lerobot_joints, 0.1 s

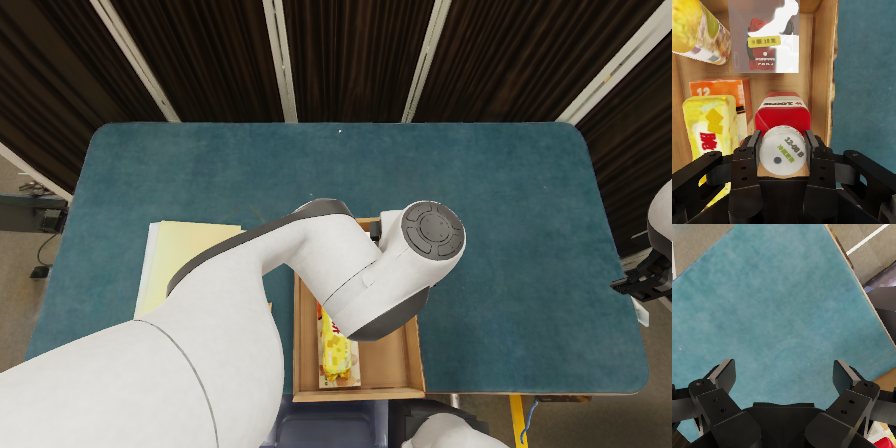R joints -28 -28 -3 -144 -2 116 46, 332 -458 321, 0 0 -100, -85 53 0, 85. L joints -34 -6 -17 -144 -2 139 -100, 292 -103 188, 0 -1 -100, 11 -99 1, 37. Camera 154 -7 870, 36 2 -93, 7 -100 1
{"right_j1.pos": -28.4, "right_j2.pos": -28.3, "right_j3.pos": -3.5, "right_j4.pos": -144.2, "right_j5.pos": -1.9, "right_j6.pos": 115.8, "right_j7.pos": 46.5, "right_grip.pos": 100, "left_j1.pos": -33.8, "left_j2.pos": -5.8, "left_j3.pos": -16.8, "left_j4.pos": -143.9, "left_j5.pos": -2.4, "left_j6.pos": 138.6, "left_j7.pos": -100.0, "left_grip.pos": 44}

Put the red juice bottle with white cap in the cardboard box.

{"right_j1.pos": -28.4, "right_j2.pos": -28.3, "right_j3.pos": -3.5, "right_j4.pos": -144.2, "right_j5.pos": -1.9, "right_j6.pos": 115.8, "right_j7.pos": 46.5, "right_grip.pos": 100, "left_j1.pos": -33.2, "left_j2.pos": -5.5, "left_j3.pos": -17.2, "left_j4.pos": -143.6, "left_j5.pos": -2.3, "left_j6.pos": 138.6, "left_j7.pos": -100.0, "left_grip.pos": 1}
